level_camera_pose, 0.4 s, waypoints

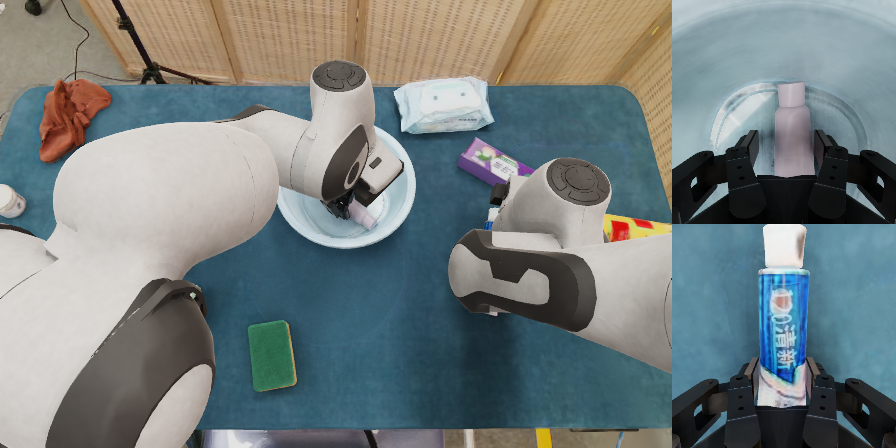R 276 782 228, 1 100 -1, 97 -1 -24, 39. L 37 793 356, 10 99 -10, -69 -1 -72, 50. Camera 826, 0 93 37, 100 0 0
R569696307501600499597499476039 L509698339510599490431499428050

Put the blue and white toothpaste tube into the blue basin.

R560665311500600498597500475010 L502666326510598484422498437085
